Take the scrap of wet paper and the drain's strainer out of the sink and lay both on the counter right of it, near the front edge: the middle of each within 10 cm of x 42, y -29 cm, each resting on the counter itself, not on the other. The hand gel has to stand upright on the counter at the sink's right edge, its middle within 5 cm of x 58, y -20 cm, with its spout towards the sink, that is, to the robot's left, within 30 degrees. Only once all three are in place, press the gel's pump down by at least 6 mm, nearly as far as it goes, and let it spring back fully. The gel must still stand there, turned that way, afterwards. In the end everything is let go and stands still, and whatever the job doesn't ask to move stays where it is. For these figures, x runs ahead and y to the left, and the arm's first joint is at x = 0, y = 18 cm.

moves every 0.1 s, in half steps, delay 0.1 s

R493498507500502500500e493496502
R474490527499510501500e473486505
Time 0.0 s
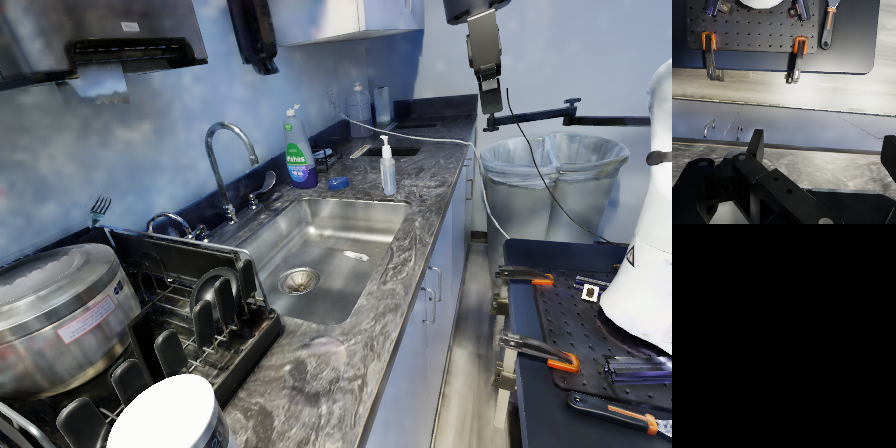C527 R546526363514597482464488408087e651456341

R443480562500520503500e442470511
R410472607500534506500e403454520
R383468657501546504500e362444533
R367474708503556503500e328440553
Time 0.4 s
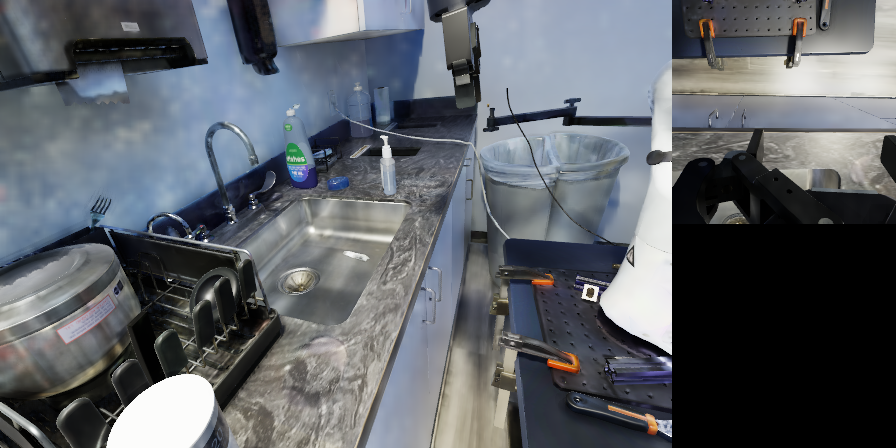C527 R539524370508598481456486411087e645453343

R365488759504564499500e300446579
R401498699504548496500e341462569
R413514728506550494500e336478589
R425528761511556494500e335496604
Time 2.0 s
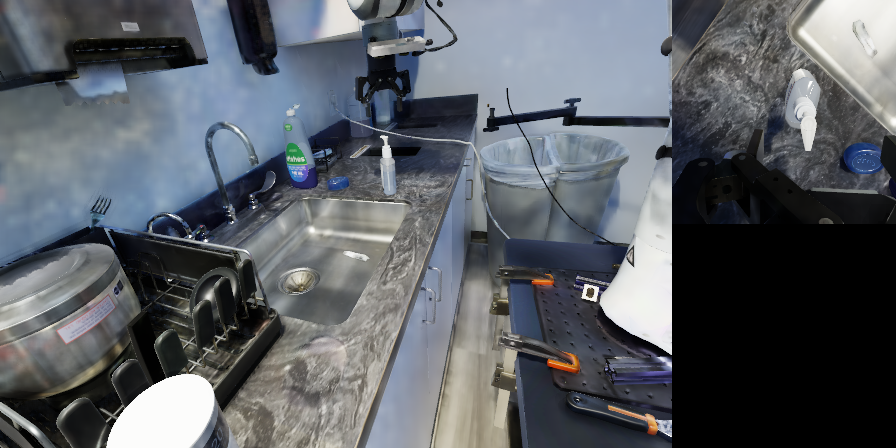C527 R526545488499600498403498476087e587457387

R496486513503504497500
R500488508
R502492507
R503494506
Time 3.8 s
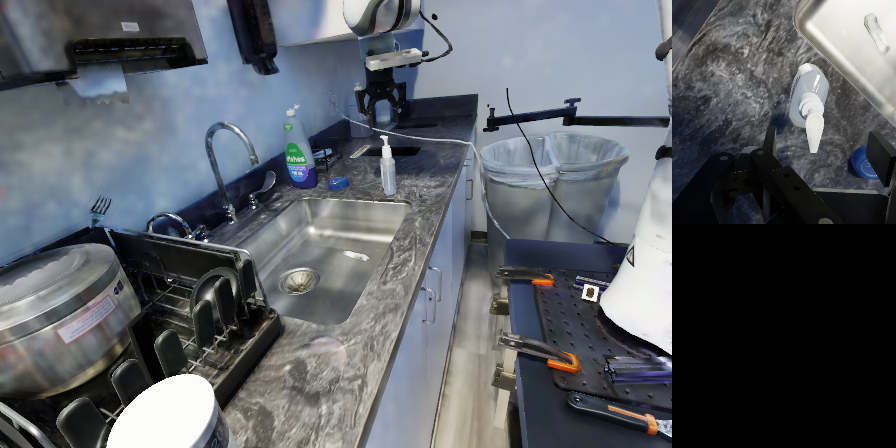C527 R525553491502600499404502473070e583460390

R500598500503490506491
R499568499503492506500
R496556496502494507500
R494548494502494507500
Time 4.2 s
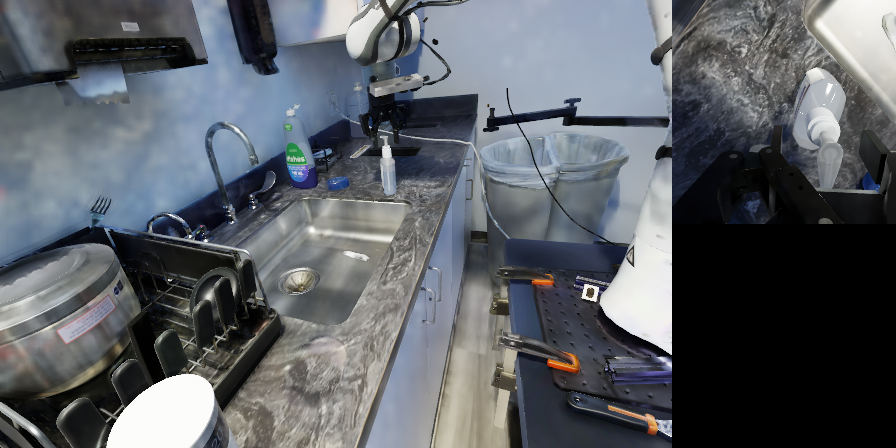C527 R527567491504600499405503470061e581463393

R493536496502494510500
R493526496502496510500
R493518496502496510500
R493512496502496510490
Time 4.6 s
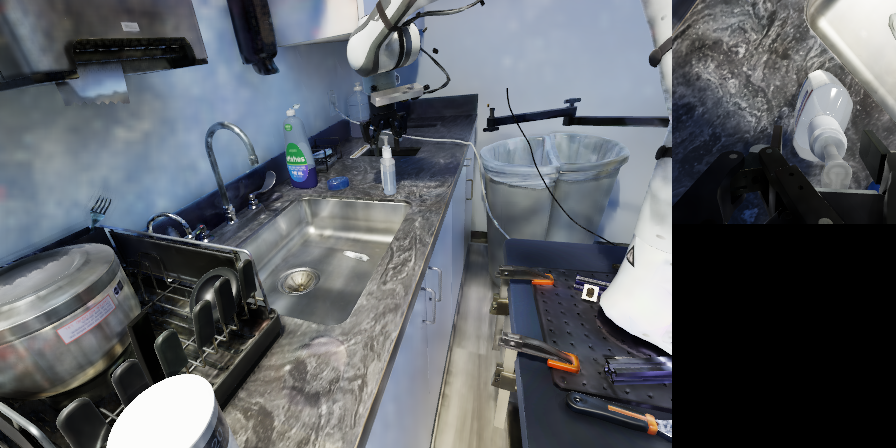C527 R527572491504600500405504470061e580464393

R491510494502496510490
R493508493500496508485
R493508493500496508492
R493508493500496508460
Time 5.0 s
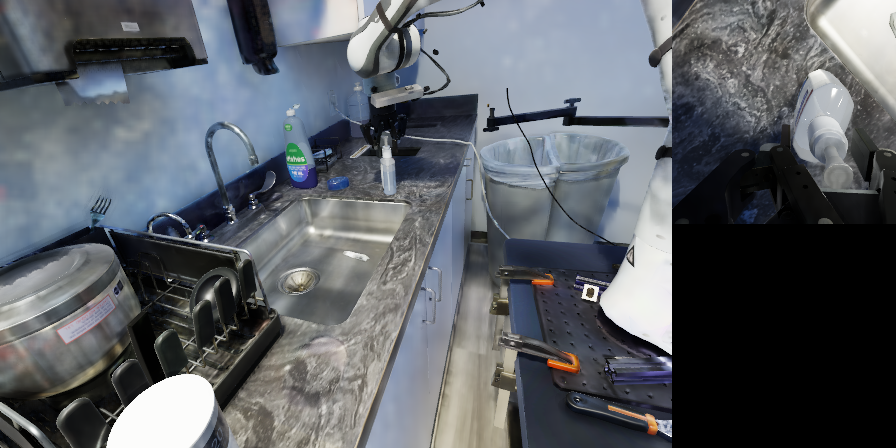C527 R527572491504600500405504470046e580464394

R494508494500496508460
R494506494500498508460
R499502496500498506469
R500500494499500504473
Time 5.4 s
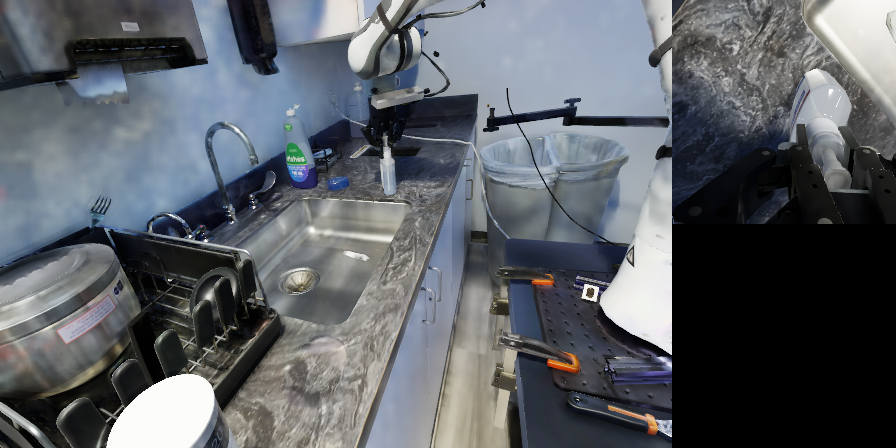C527 R526573491502600500405502468027e580464394

R500500494500500503473
R500500494499500501473
R500500494
R499500496
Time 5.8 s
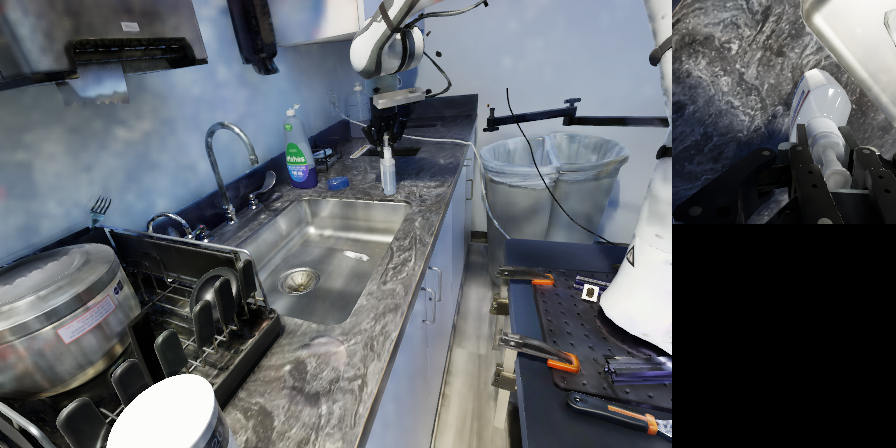C527 R526573491500600500405500468027e581464393

R499500496
hold
R500490497
R500480497
R500464497
R501446499
R506444500
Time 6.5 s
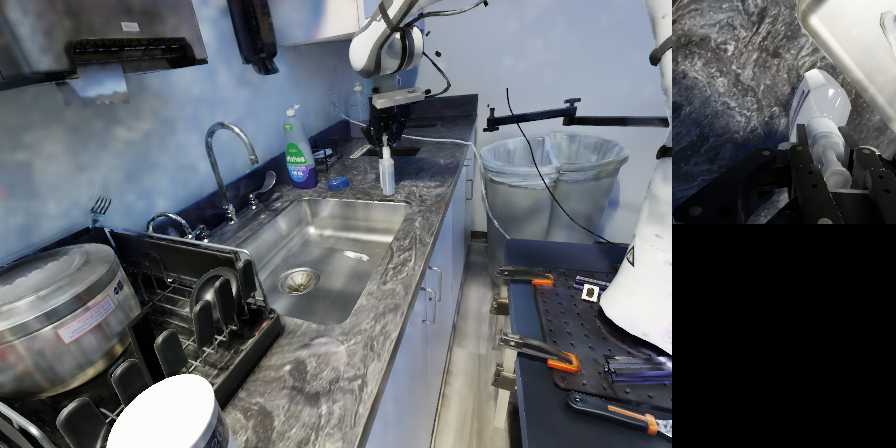C527 R525573491499600500405499468027e581463393

R506448503
R506460506
R507472507
R506480508
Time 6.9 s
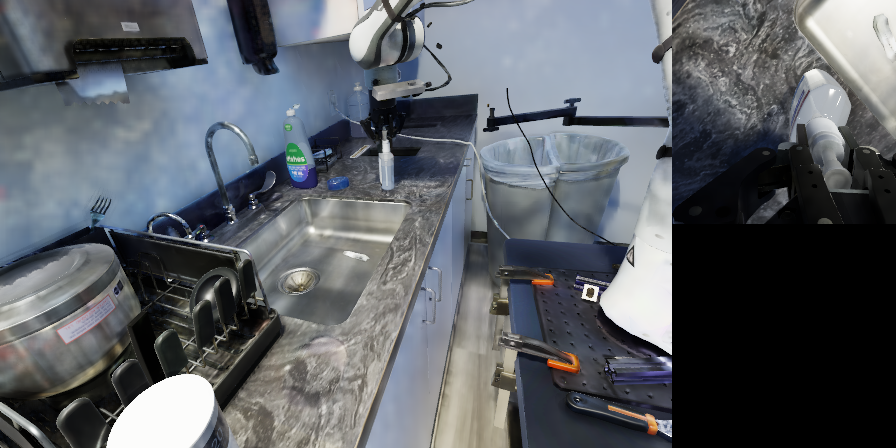C527 R525568490498600500405498468027e582462392

R506482508
R506482508
R504484510
R506490508
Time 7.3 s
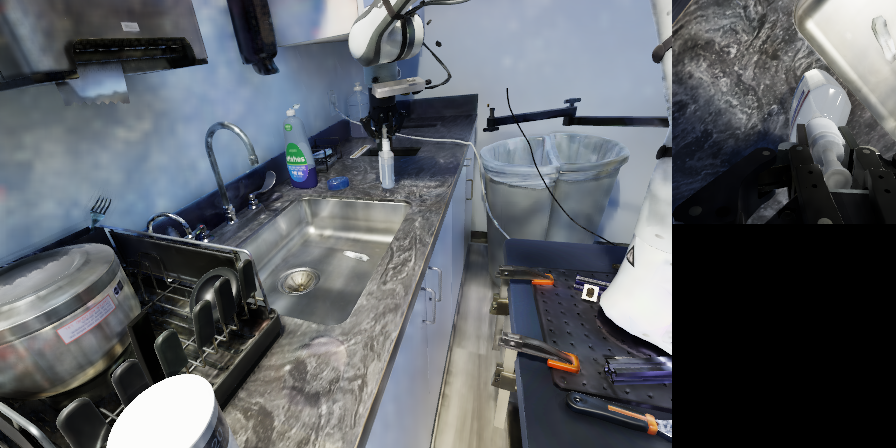C527 R525567490499600499405499468027e582462392

R504496507
R503500503
hold
hold
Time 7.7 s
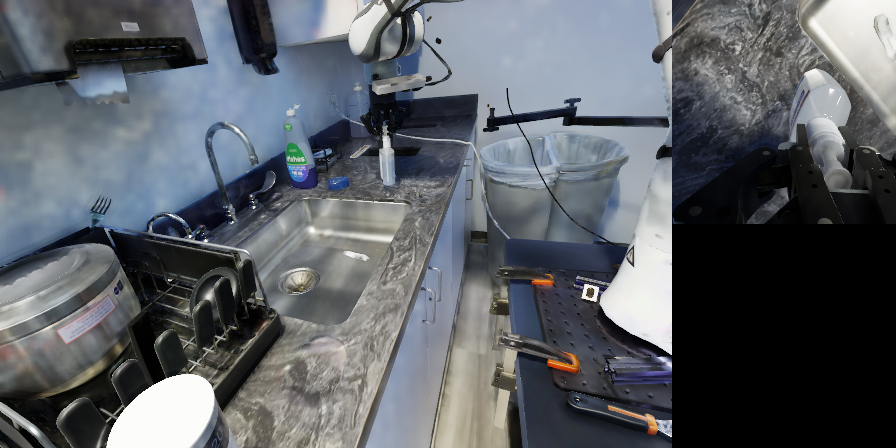C527 R526565491500600499405499468027e583462392

hold
hold
hold
hold
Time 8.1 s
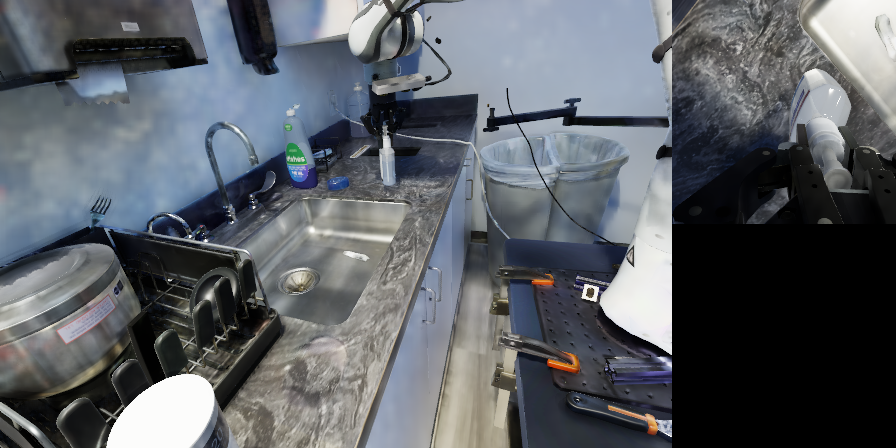C527 R526565491500600500405500468027e582462392

hold
R501504501
R501504501
R493504504500492500490
R485502507501484501490
R462502516501466501490
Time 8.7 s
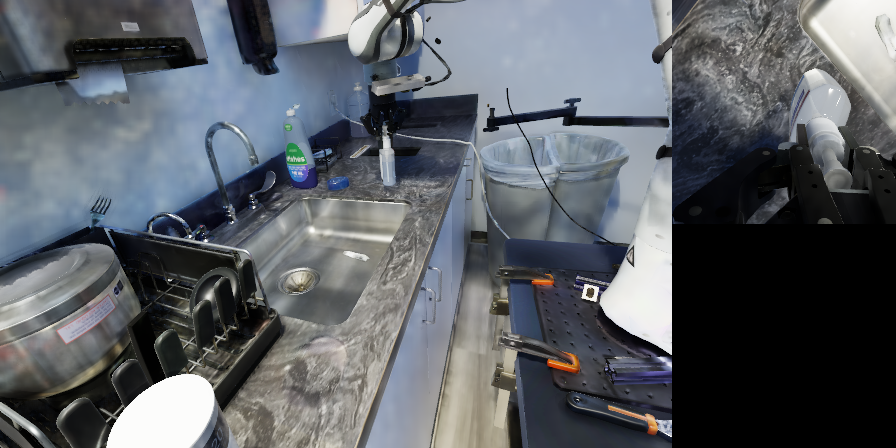C527 R526566491500600500405500467027e582462392

R441500526501454501490
R434500531500446500490
R433502532499442501490
R451504528499440501490
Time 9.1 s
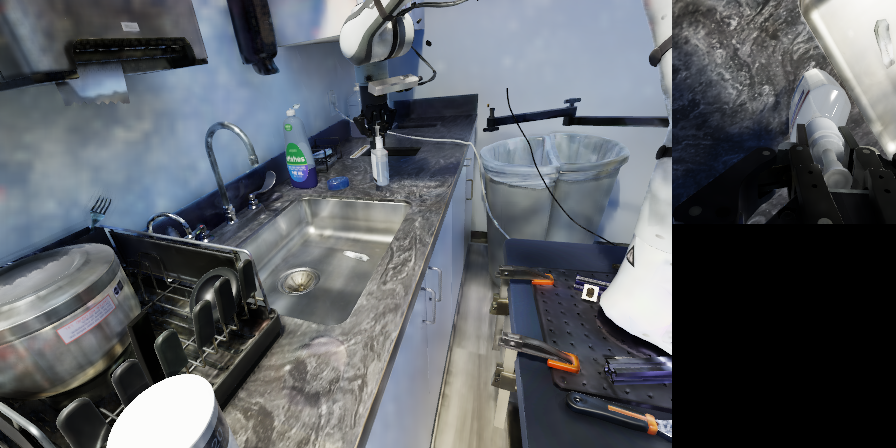C527 R519565492501600501414501449027e580464394

R469504523499438501490
R485502519499422501490
R495498514497404503490
R496496510497380503490
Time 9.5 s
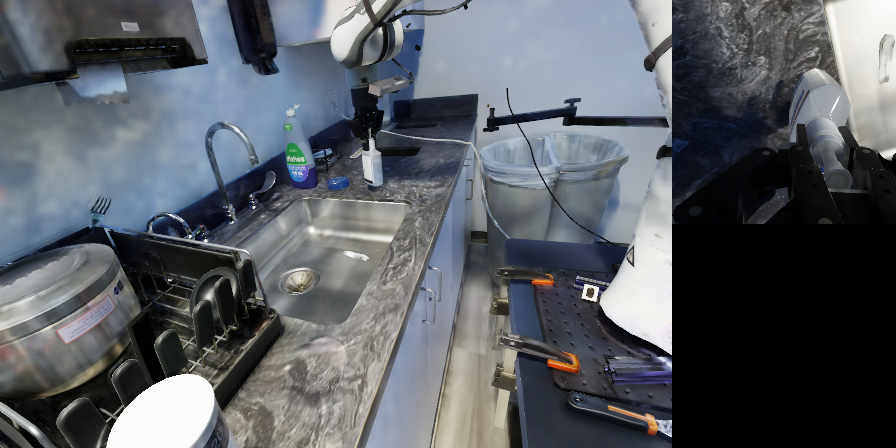C527 R514566494501600501435502424027e577468397

R497496509497364503490
R496496507497352503490
R494496506497348503490
R493496504497346503490
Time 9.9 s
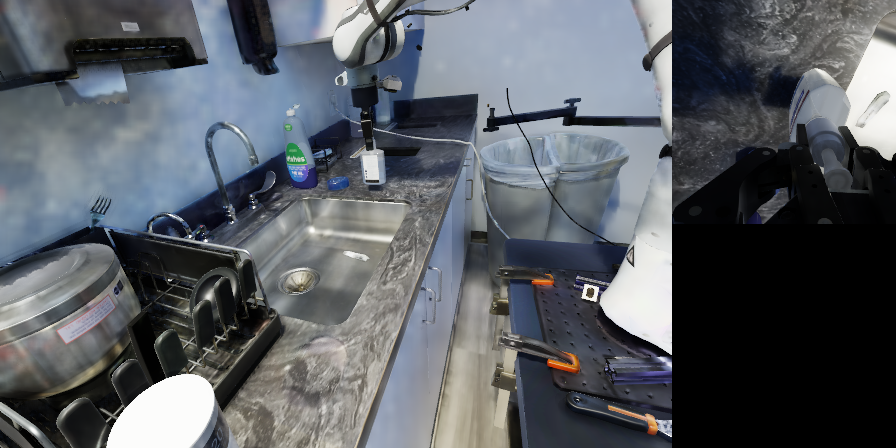C527 R514566495502600501497501400027e579468399

R493496504497344503490
R493496504497354503490
R492496506497366503490
R492502506496400504490
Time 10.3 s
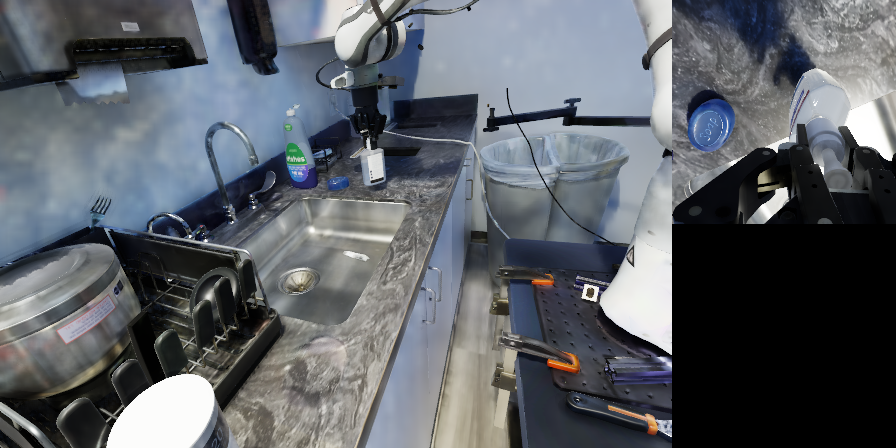C527 R515566495502600501567499425027e582468400

R492510506497430506490
R492518506497452506490
R492524506499466504490
R490524504500474506490
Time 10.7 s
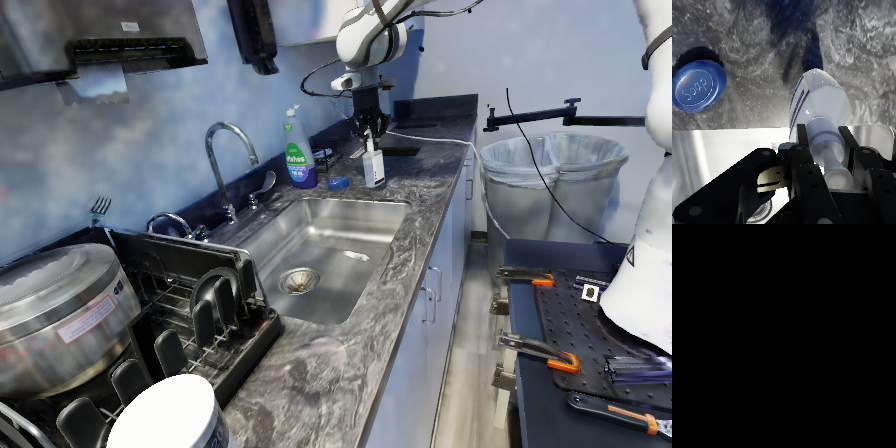C527 R515568495503600500588497453027e583469402

R489518506500480506490
R487516507502486507490
R487514507502490507490
R487516507503492508490
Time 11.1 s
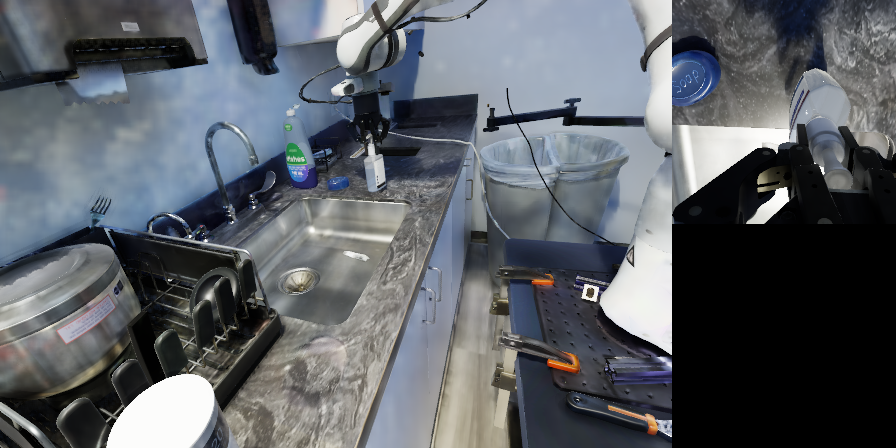C527 R516571494504600499591496459027e582470403

R487514507503492508490
R489512506503492508490
R490508504502492507490
R490506504502494507490
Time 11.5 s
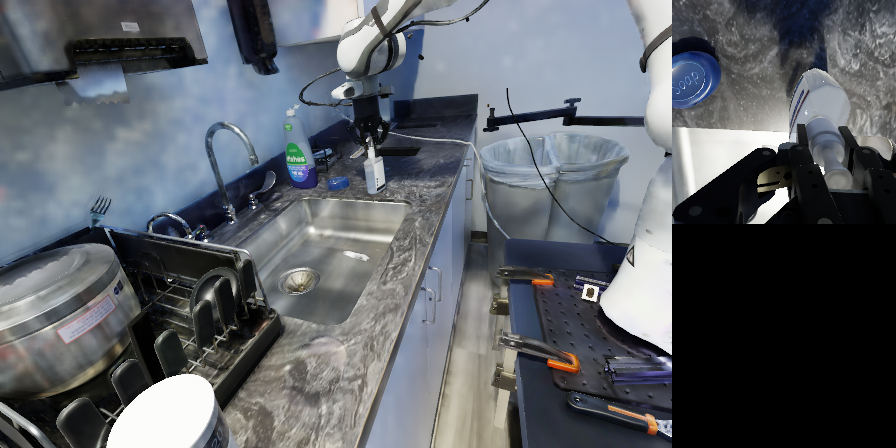C527 R515573495504600499591496459027e582471403

R490504504500494508490
R490506504500494508490
R490506504500494508527
R489506503502494507527
R490506502502494507527
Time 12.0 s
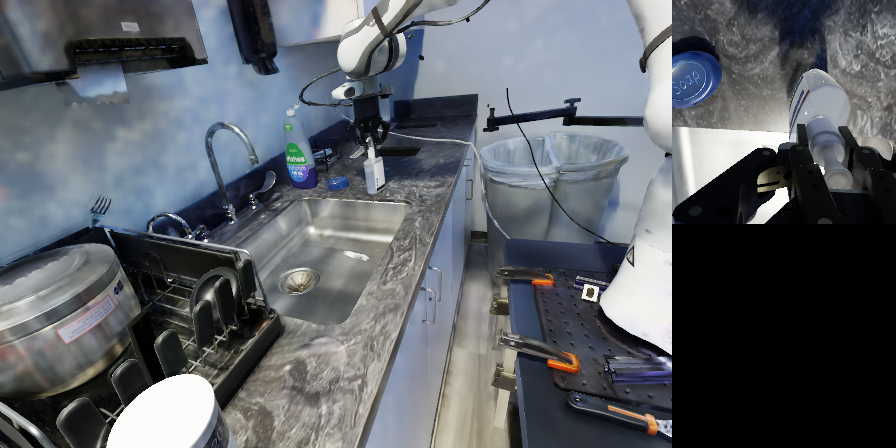C527 R515573495503600499592497460031e582471404

R493506499500496506520
R497506497500498503510
R499504496
hold
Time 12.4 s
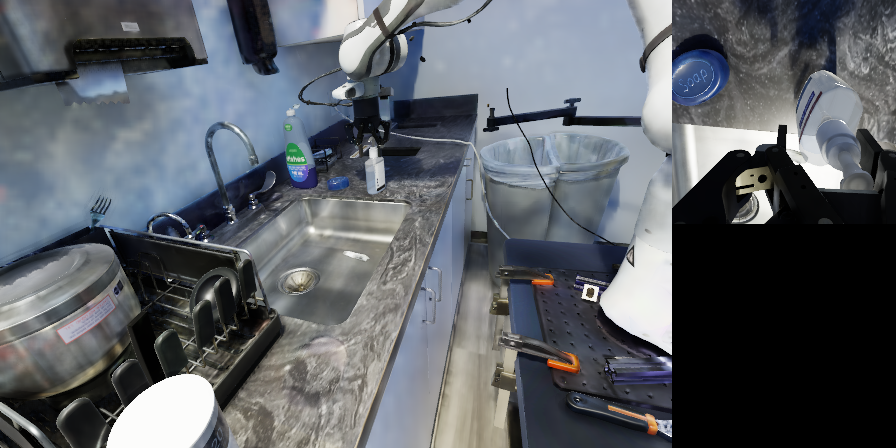C527 R514574496501600500593499462054e583471404

hold
hold
hold
hold
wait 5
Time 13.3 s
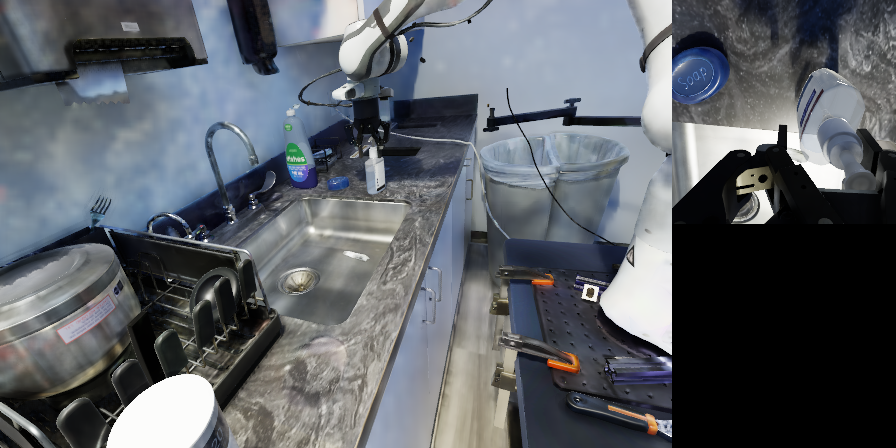C527 R514574495500600500593500462054e583470404

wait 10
R501492499
R501484499
R500462500
R501444499
R503426494499502499500
R501416490497504497500
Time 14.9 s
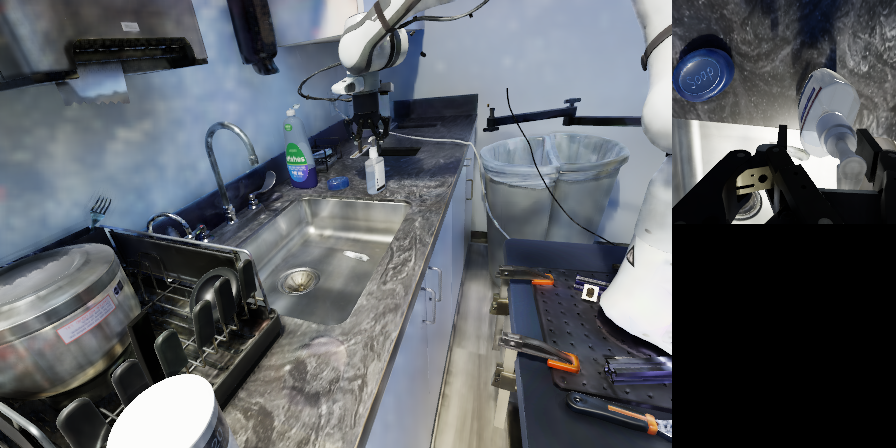C527 R514569496500600501592501462054e584469402

R497424477496514499500
R492438465496522499500
R488464446497536497500
R488486429497546497500
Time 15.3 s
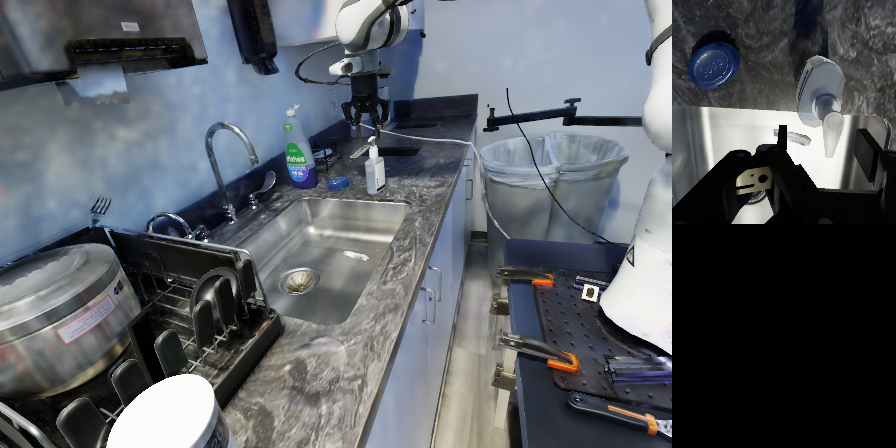C527 R513558492499600501590501456054e585465398

R489502417497554497500
R492510414497556497500
R495522422501558499500
R495534431501560499500
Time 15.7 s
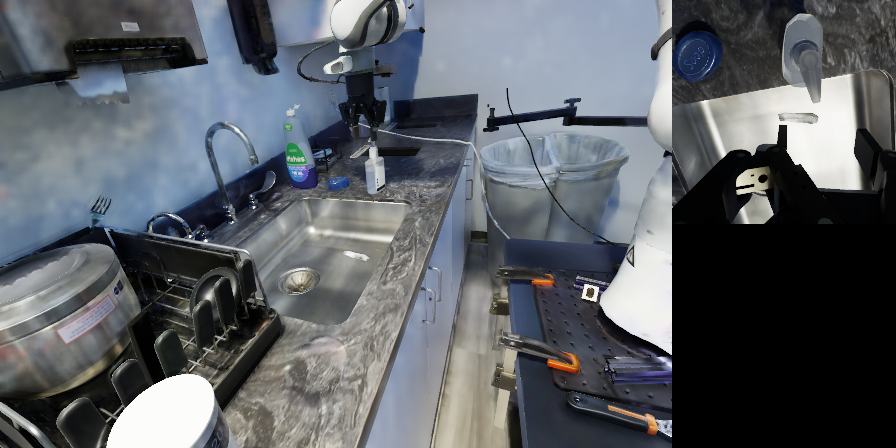C527 R510558481500600499577499436054e586461393

R498550442503560500500
R498562451503560500500
R497572458503560500500
R495574459503560500500
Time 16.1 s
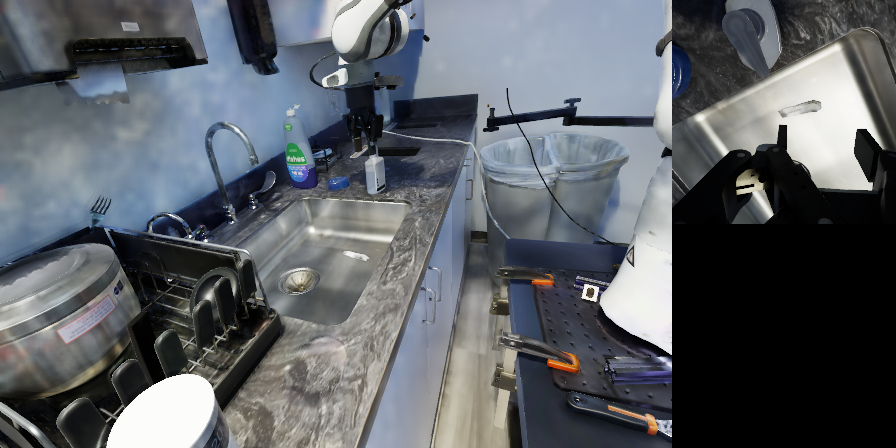C527 R509565472500600499555499416054e586458388

R492574459503558500500
R490574462503558500500
R487576465503558500500
R483578469500558500500
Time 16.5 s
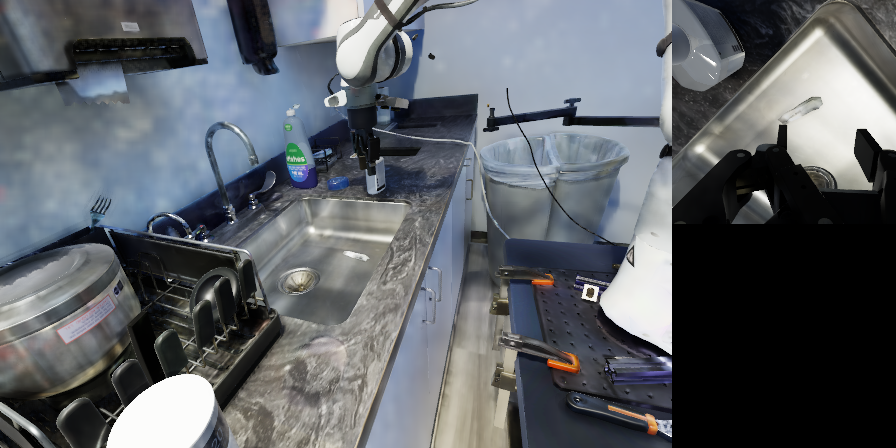C527 R509576465500600499528499404054e584459387

R474584478500558500500
R469590486500558500500
R460594498503558500500
R453598505503558500500
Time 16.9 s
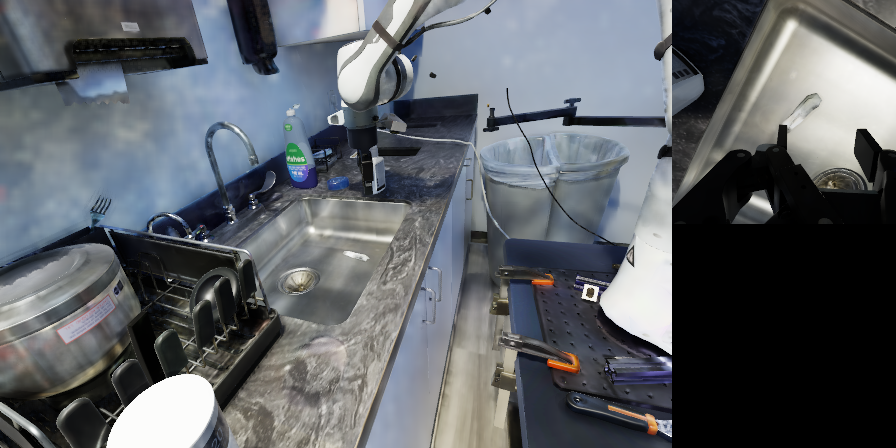C527 R507587460500600499499499400054e580461388

R449600509501556499500
R445600514501556499500
R452572518501540499500
R452568518501536499500
